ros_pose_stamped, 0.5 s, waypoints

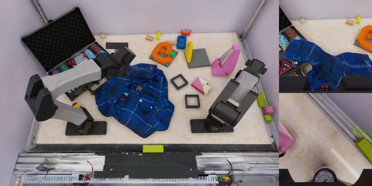R 169 -457 36, 37 -36 -86, -68 -74 2, 44. L 237 130 159, 75 1 -66, -2 -100 -4, 12. Camera -325 20 950, 48 2 -88, -1 -100 -3
right_pose: {position: {x: 0.1691, y: -0.4570, z: 0.0359}, orientation: {x: 0.899, y: -0.348, z: 0.246, w: 0.104}}
right_gripper: {position: 0.0444}
left_pose: {position: {x: 0.2371, y: 0.1301, z: 0.1588}, orientation: {x: -0.912, y: 0.018, z: -0.409, w: 0.014}}
left_gripper: {position: 0.0125}

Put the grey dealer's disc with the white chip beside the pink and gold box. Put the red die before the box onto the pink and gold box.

right_pose: {position: {x: 0.1735, y: -0.4606, z: 0.0313}, orientation: {x: 0.896, y: -0.347, z: 0.258, w: 0.103}}
right_gripper: {position: 0.0319}
left_pose: {position: {x: 0.2339, y: 0.0408, z: 0.1677}, orientation: {x: -0.895, y: 0.157, z: -0.411, w: -0.070}}
left_gripper: {position: 0.0000}
